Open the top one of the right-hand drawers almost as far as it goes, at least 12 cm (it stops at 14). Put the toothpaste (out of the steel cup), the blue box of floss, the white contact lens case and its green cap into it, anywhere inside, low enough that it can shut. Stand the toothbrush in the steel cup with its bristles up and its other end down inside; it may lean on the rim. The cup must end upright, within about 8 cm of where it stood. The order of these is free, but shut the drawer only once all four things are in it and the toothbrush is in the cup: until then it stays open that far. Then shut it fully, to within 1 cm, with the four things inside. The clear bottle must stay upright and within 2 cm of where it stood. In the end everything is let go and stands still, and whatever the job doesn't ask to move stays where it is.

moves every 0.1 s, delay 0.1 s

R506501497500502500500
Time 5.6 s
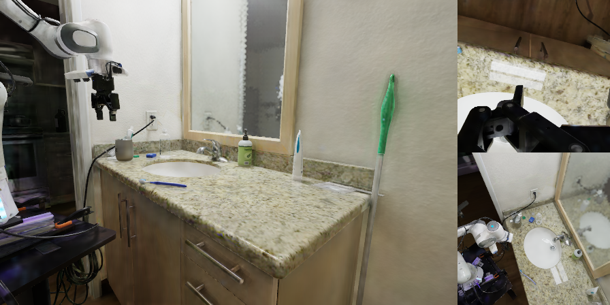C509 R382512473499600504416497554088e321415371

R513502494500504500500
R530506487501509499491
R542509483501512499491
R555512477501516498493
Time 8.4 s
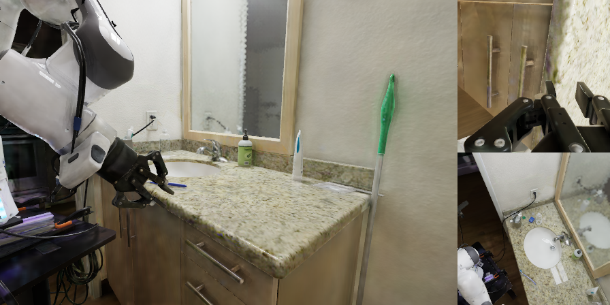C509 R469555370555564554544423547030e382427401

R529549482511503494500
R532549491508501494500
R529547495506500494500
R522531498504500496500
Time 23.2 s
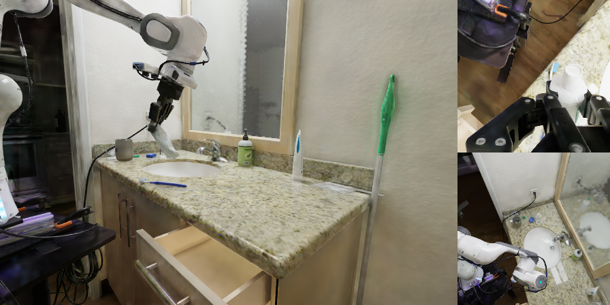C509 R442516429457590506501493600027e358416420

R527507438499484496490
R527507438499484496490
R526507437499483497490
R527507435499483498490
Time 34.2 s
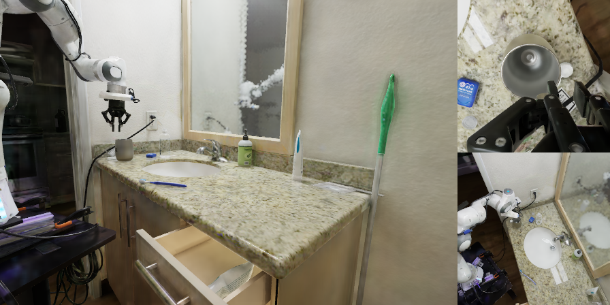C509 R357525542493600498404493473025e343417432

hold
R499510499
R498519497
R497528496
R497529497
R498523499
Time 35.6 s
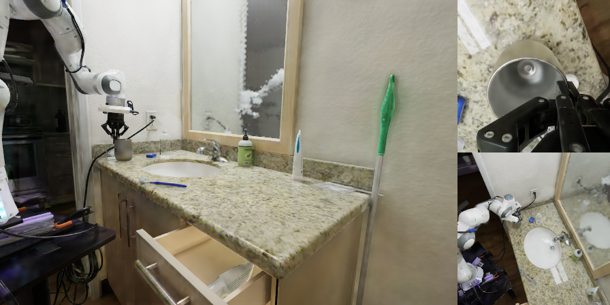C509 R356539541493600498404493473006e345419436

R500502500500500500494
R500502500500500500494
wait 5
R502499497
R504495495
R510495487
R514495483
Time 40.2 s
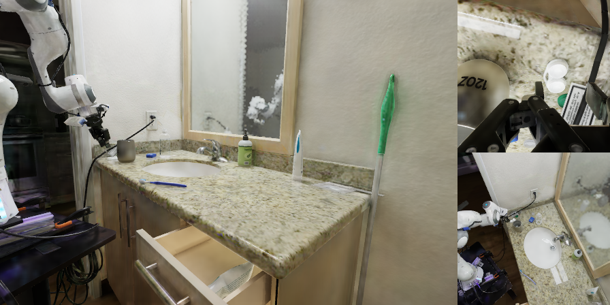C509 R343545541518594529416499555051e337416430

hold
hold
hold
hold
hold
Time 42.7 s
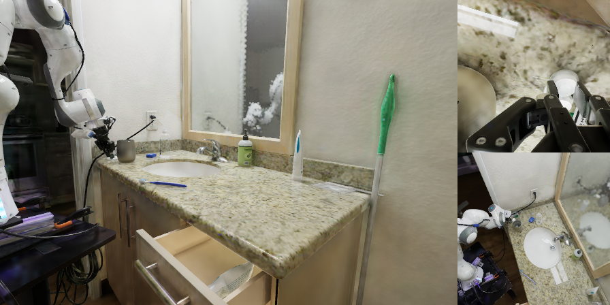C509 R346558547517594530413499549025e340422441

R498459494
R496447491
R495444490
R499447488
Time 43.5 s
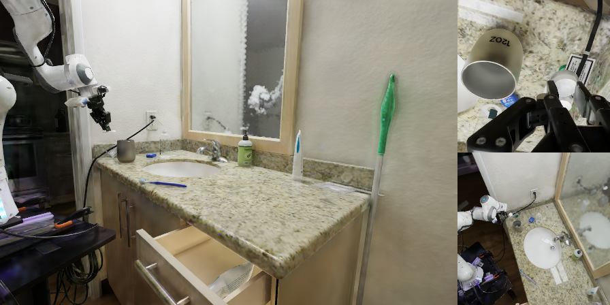C509 R350522536517594528414500551025e333411412

R544499460499502502490
R549506456499502502490
R549507456499501502490
R548507455498501502490
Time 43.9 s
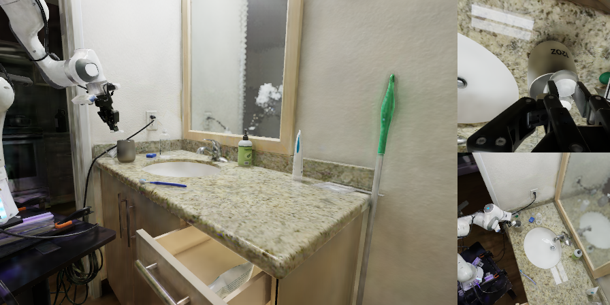C509 R370523519515595526415499553025e333409401

R549506456498502502490
R546507455499502502490
R545507454499502502490
R545506453499502502490
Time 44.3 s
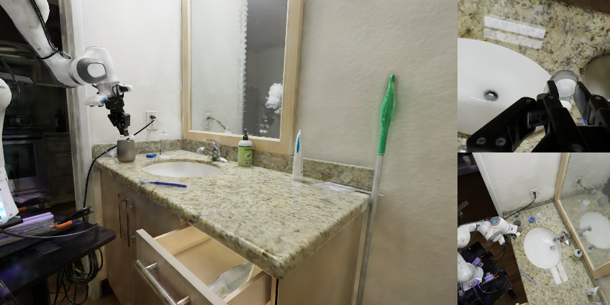C509 R390526499514596523418498557025e333410393

R545506453498501502490
R544507451498501502490
R543507451498502502490
R541507450
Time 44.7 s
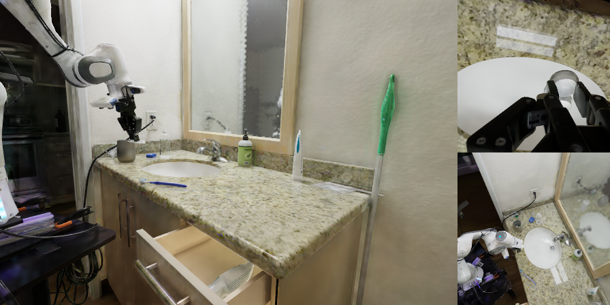C509 R411530476512597519420498559025e334410388

R541506450498502501490
R540506448498502502490
R539507448498502502490e511501495
R540508448498502502490e514501498
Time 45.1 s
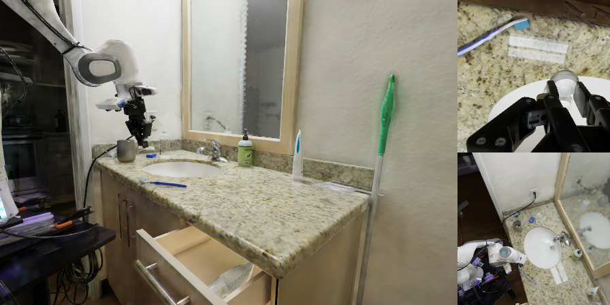C509 R428533454510598517422497563025e336410386

R539508447498501501490
R538507448498501501490
R537507446498502502490
R536508445498502502490
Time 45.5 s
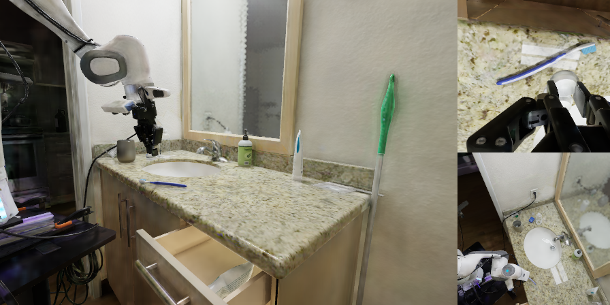C509 R441536434509599514424498565025e342411387

R536507445498502502490
R534507444498502502490
R533507444498502502490
R533507444498501501490
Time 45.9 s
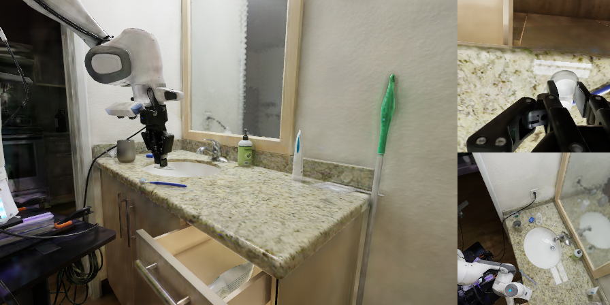C509 R455539409507599510426498568025e351412394

R532508443498501501490
R531508442498502502490
R531508441498502502490
R530509443499502502490
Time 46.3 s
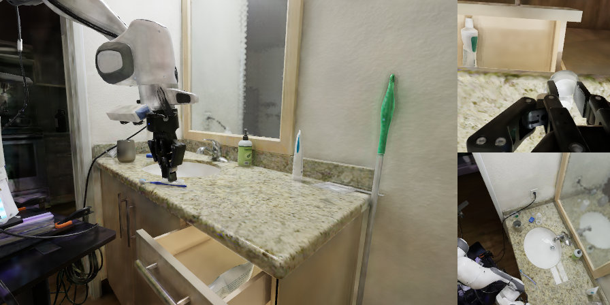C509 R468543381505600505429500570025e367417406

R529510445500502501490
R523522458
R519533470
R511550488501500499490
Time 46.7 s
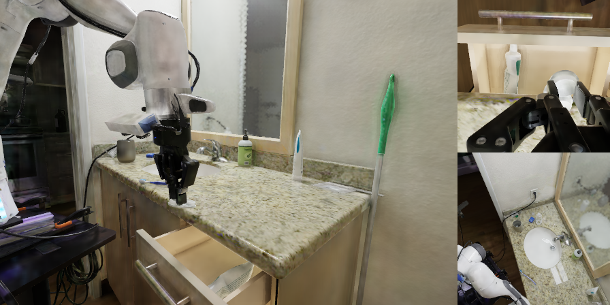C509 R475551364504600505430499571025e381426410

R508556496502500497490
R504555502502500497490
R505550502
R506544504
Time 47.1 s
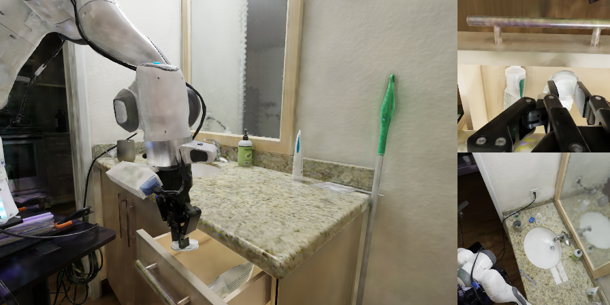C509 R477575364507600507430500572025e395438410

R506543505
R501540501
R506530501
R505517503501500499514
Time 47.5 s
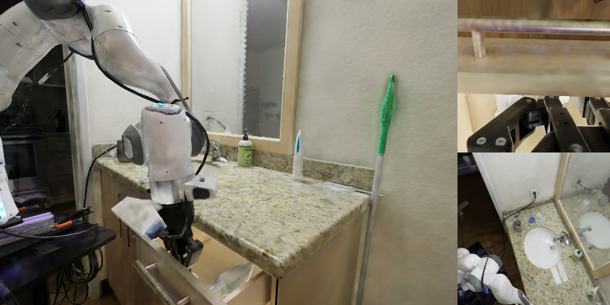C509 R478588364507600506430500572025e401445409

R503512502501500499513
R501507502501500500513
R502503501501500500506
R503500501
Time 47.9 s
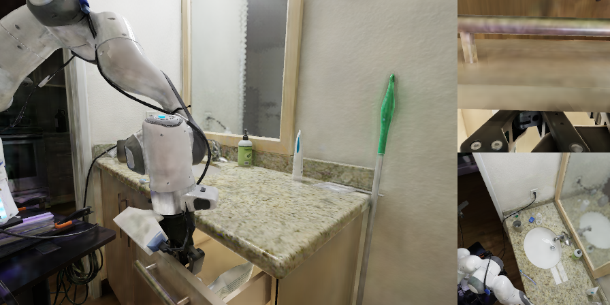C509 R478591364507600507430500572038e402448409

hold
hold
hold
hold
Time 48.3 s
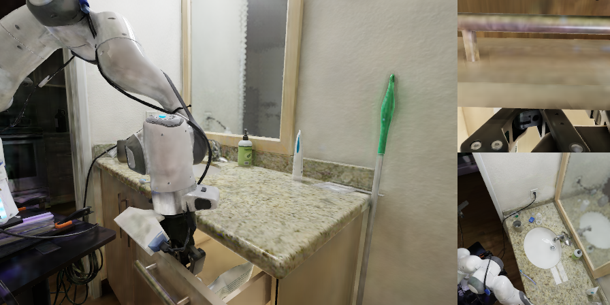C509 R478591365507600507430500572038e403448408

hold
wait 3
R500494500
R499487499
R498469499499499501500
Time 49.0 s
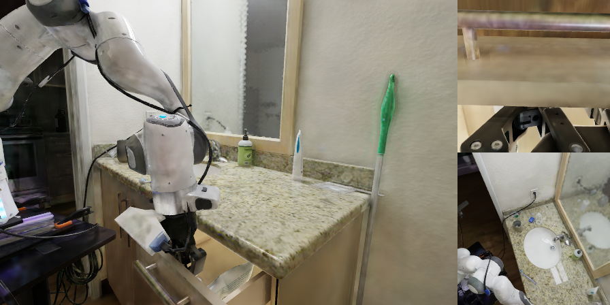C509 R479590364507599508430500572038e401446409

R495456499
R495443500498500502500
R493439499498501502500
R491442504498502503505
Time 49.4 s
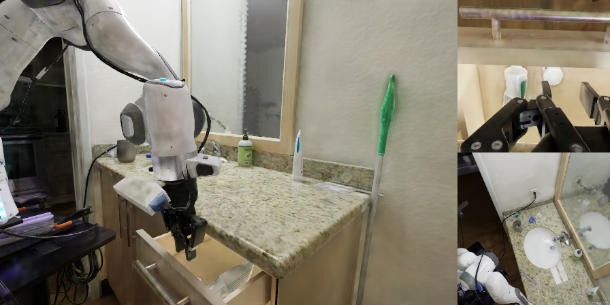C509 R478565364506600505430500572038e391434410

R489448511499502503505
R483461524500505504500
R479469534500507504500
R473480548501509505500
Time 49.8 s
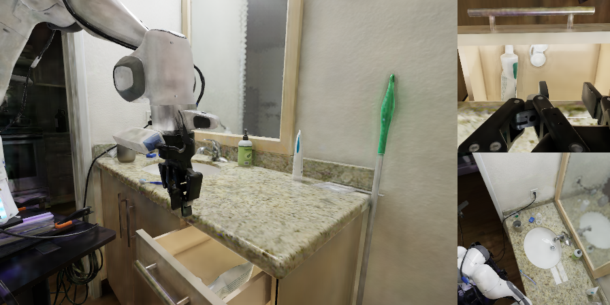C509 R472550375501600506437496577043e377423411

R471487556501511505500
R468492560501512505500
R469492560501512504500
R468491560502512504500
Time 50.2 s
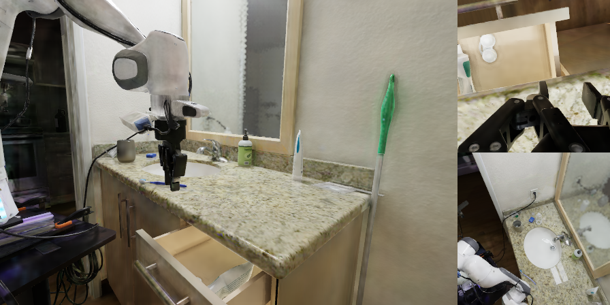C509 R462546398496600509450490586043e366417410

R468491558501512505500
R467492558501512505500
R467492559501512505500
R466492558501512505500
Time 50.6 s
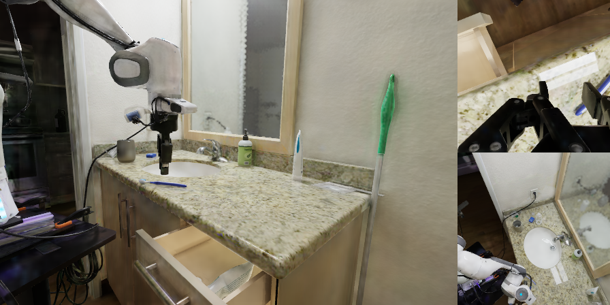C509 R449543423491599513467485593043e356413405

R466492558501512506500
R465493558500512506500
R465493558500512506500
R465493558500512505500
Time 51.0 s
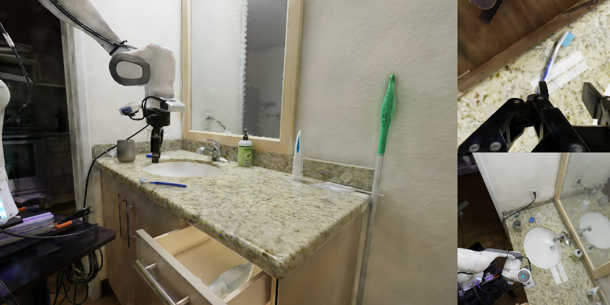C509 R436540448485598515486483597043e351411402

R464492558501512506500
R463493557501511506506
R463492557500511506506
R464492557500512506500
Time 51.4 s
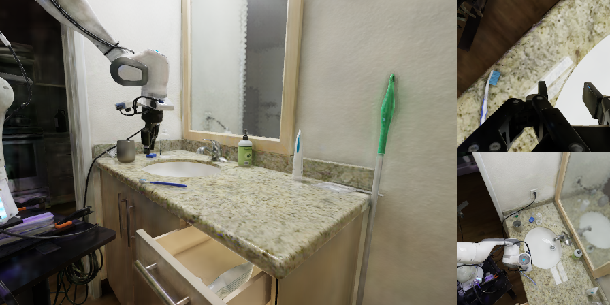C509 R421536472480596519504481598049e349411404

R463492557500512507500
R463493556499512507500
R463493556499512506500
R462493557499511506500
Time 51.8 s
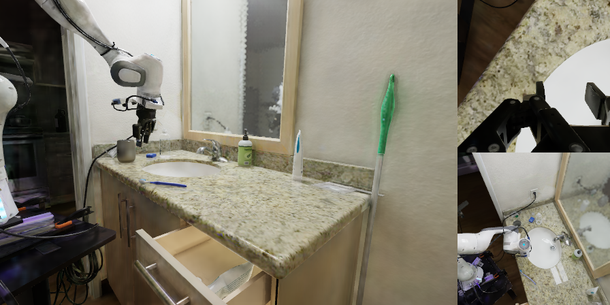C509 R405533497475594523524483596049e347411410

R462494555499511507500
R462494555498511507500
R461492555498511507500
R460492554498512507500
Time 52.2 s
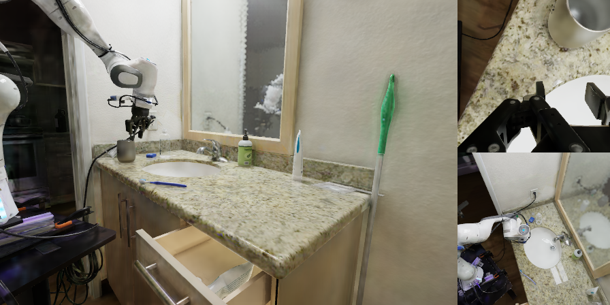C509 R389530520469592526541488591049e345413419

R460492554499512507500
R461495553498511507500
R461496552498510507500
R465506545498508506500
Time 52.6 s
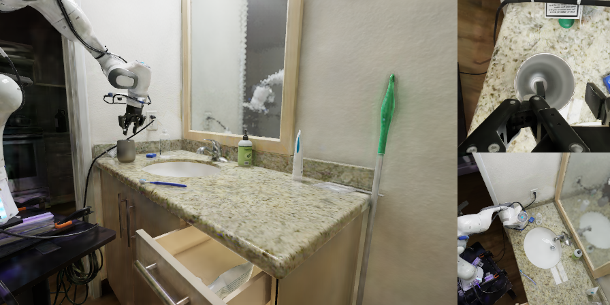C509 R372527542464589529556496583049e343416430

R468512539499507505500
R474526530499504502500
R476533525500502501500
R481537518
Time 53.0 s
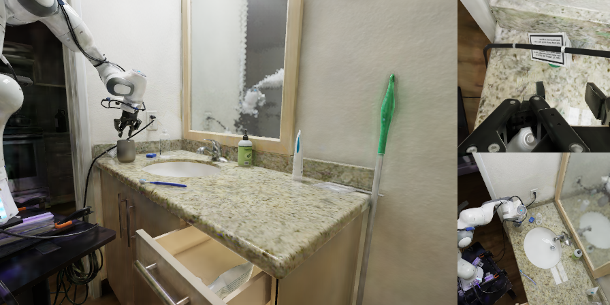C509 R359538556462588530562500579049e340423442

R485534514
R491521508
R494513506
R498503502
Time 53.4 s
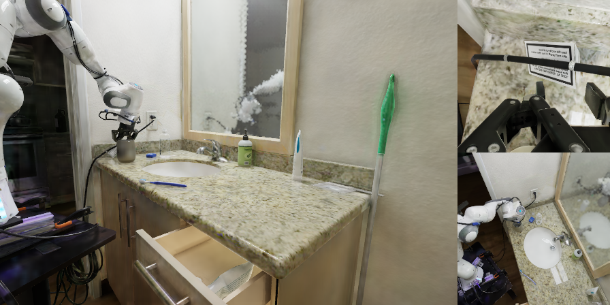C509 R356547560462587530562500579049e339427448

hold
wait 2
R499502501
R498505502
R497507504501500501500
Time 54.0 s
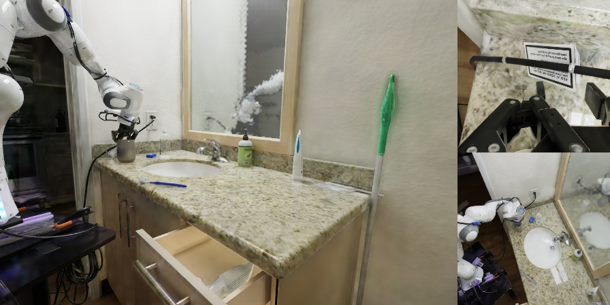C509 R355547560462587530562500579049e339427449

R497507504
R498505503
R498505503
R497506504
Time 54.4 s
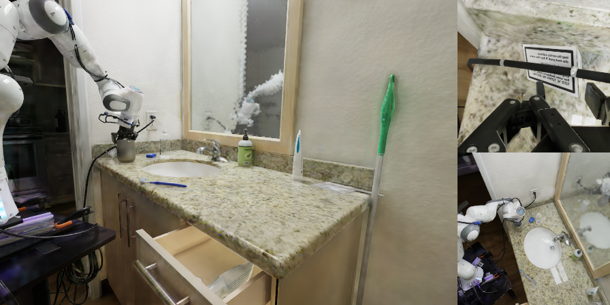C509 R354550561461587531562499579049e339429451

R497508504501500501500
R497507503
R498506503
R498505503
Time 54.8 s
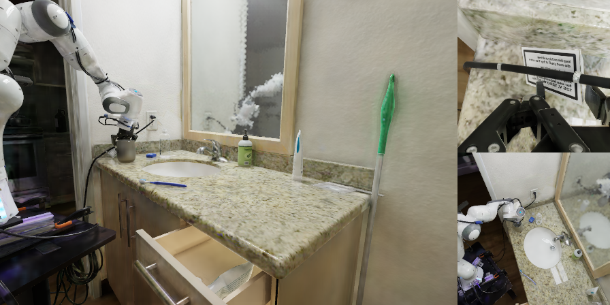C509 R353553563460586532562499579049e340430453

R497506504
R497507503
R497507503500499501500
R497506503
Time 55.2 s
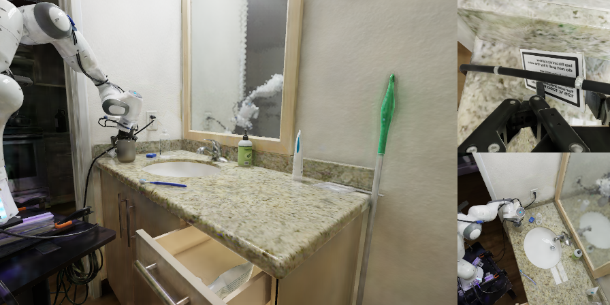C509 R352555563460586532561500579049e339431454

R497506503
R497506503
R496506503
R498507503
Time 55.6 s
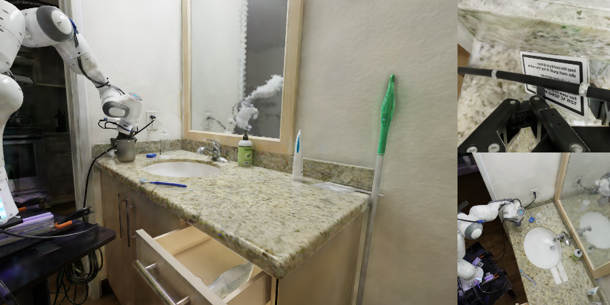C509 R350558565459586531561500579049e340433456

R497507503
R497507503
R497505503
R499502502501500500460
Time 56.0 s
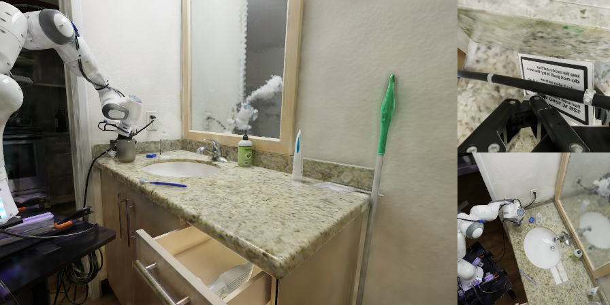C509 R349560565459586531561500579047e339434457

R500501501501500500460
R500500500500500500460
R500501499500500500464
R500501499500500500469
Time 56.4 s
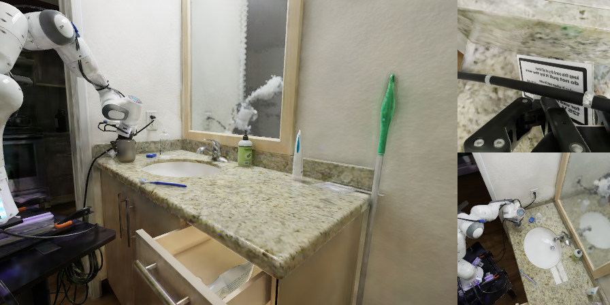C509 R349560566459585532561500579031e340434457

R500501499500500500469
R500501499500500500469
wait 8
R502496498
R504492496
R510478492
R514467489
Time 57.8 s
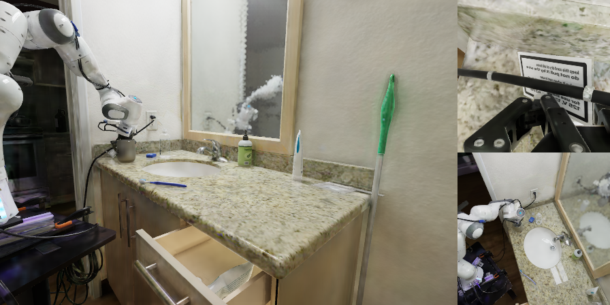C509 R351557564459585532561499579031e340432454

R518457485
R520455482
R521456481
R522458480499499499490
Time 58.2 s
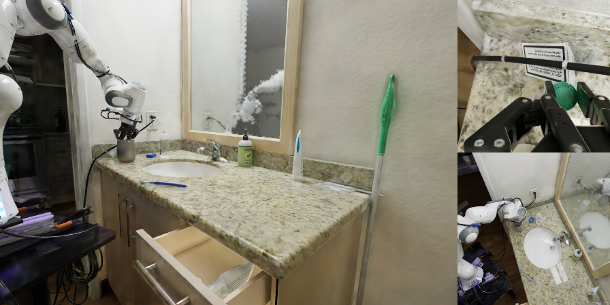C509 R361537557459585533561499579031e342423443

R525467474500497497490
R528474469501496496490
R532485460502494495490
R535491456502492494490
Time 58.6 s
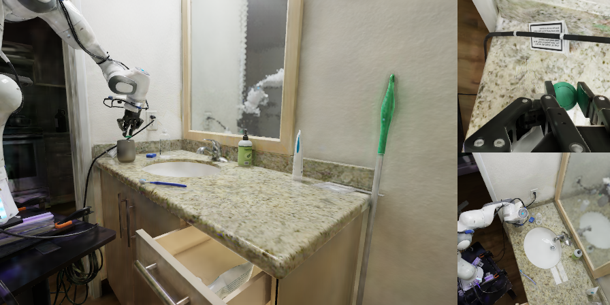C509 R373528543463587532555493584031e344417431

R537500450502491493490
R538503447503490492490
R539506444503489491490
R538505444503489491490
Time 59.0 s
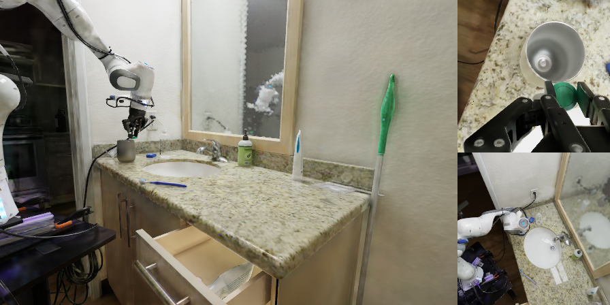C509 R387530524468590530542485590031e345414421

R537505445502489491490
R538505445502489491490
R537506445502488492490
R537506444502488492490
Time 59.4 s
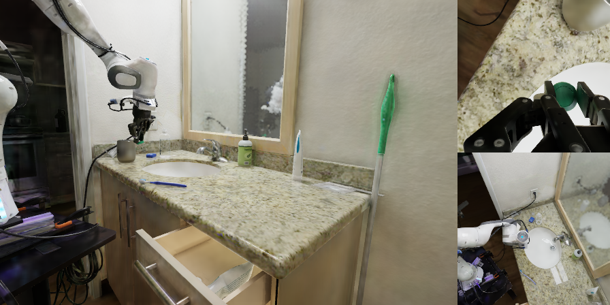C509 R403533501475593528523478595031e346411410

R536506444502489492490
R535505444502489491490
R534505443502488492490
R535506442501488492490
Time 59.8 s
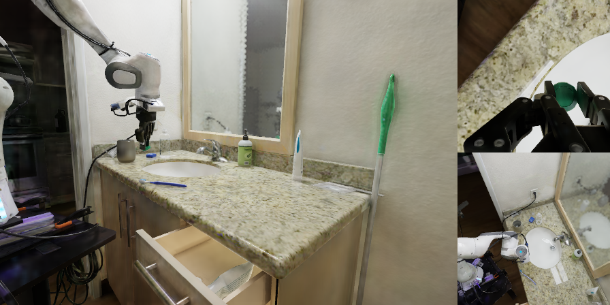C509 R418536477482595527503473596031e347411402

R534506442501489492490
R533506443500489492490
R532505443500488492490
R533505442500488492490
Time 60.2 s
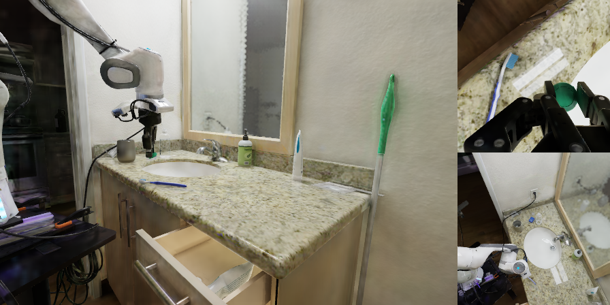C509 R432539453489596525483474595031e348411397

R533506441500488492490
R532508441500488492490
R532507441499488493490
R532507441499489493490
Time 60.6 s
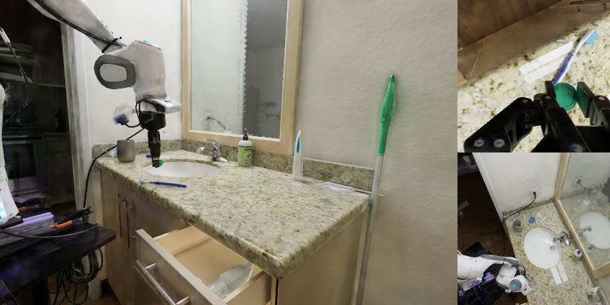C509 R445542427496597523463477590031e351411396

R532506441499489493490
R531507441499488492490
R530507440499488492490
R530507440499488493490
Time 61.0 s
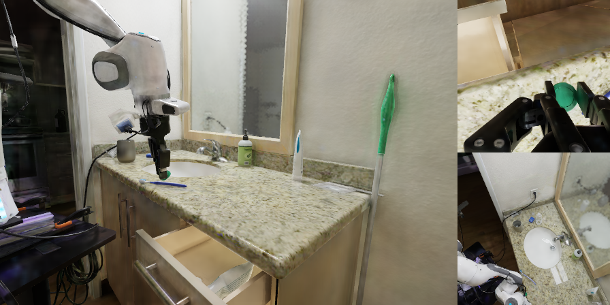C509 R457545402504598520445485582031e359414402

R529508442499489493490
R529509446500489493490
R522522460502492493490
R517533471505494494490
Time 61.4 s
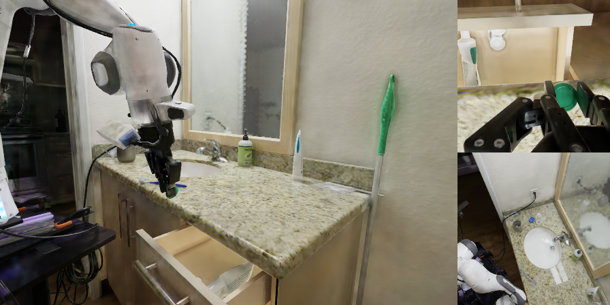C509 R466551379510597521432491573031e372420408

R511548488507497494490
R510554498508499494490
R509551508506500496490
R512545512503500497490
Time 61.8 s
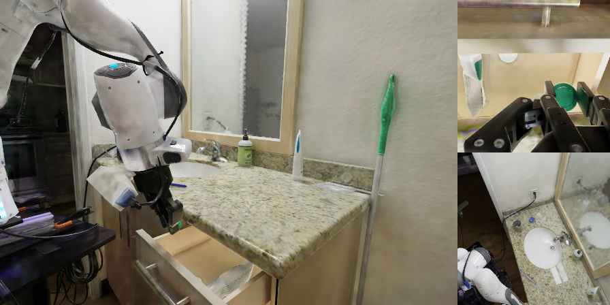C509 R469575377516594531429489570031e389432409

R514538515
R513537514
R511531510
R511524509
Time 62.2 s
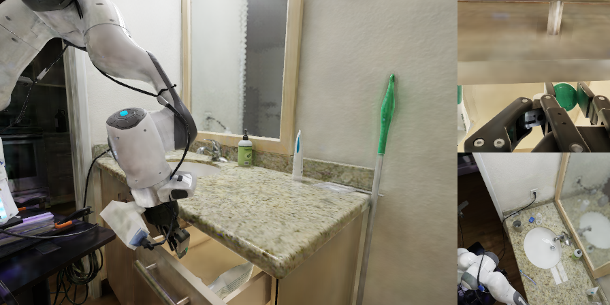C509 R472588382516594531429489570031e397441410

R508514505500500499514
R507508503500500499512
R505502501500500499512
R504500500501500500506
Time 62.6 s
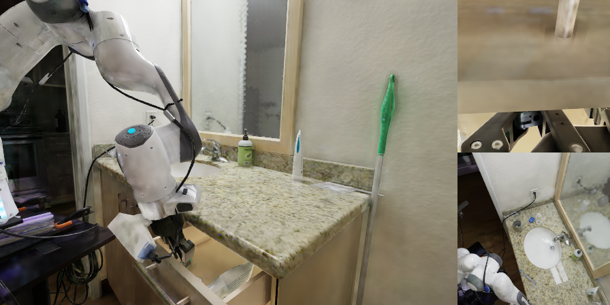C509 R473593384517594531429490570043e400445411

R503498500
R503498500
R503499500
R503499501
